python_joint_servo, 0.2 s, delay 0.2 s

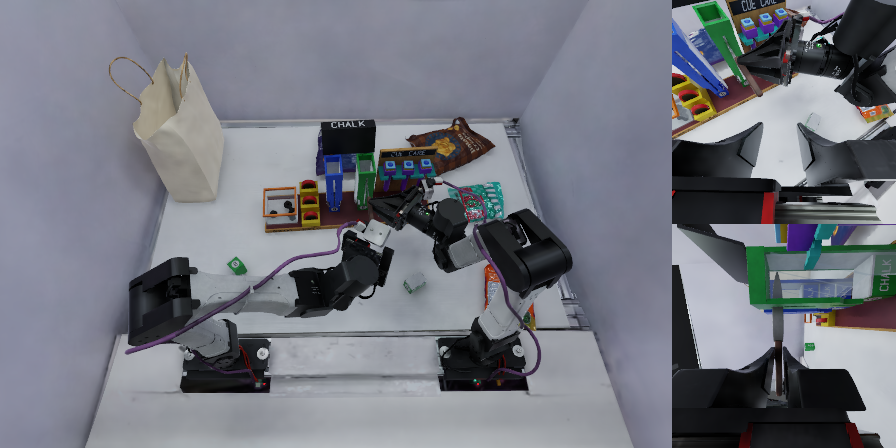R joints 20 101 27 74 -30 90, 332 -56 173, 64 77 -1, -1 0 -100, 12. L joints -76 81 46 9 -41 -23, 193 -49 176, 80 -49 -34, -50 -86 8, 52. Camera -171 40 954, 49 0 -87, -1 -100 0
right.servo_j([0.351, 1.755, 0.464, 1.291, -0.522, 1.569])
right.gripper.move(0.012)
left.servo_j([-1.332, 1.420, 0.795, 0.158, -0.719, -0.401])
left.gripper.move(0.052)

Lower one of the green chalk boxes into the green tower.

right.gripper.move(0.000)
left.servo_j([-1.352, 1.583, 0.689, 0.582, -0.511, -0.245])
left.gripper.move(0.053)
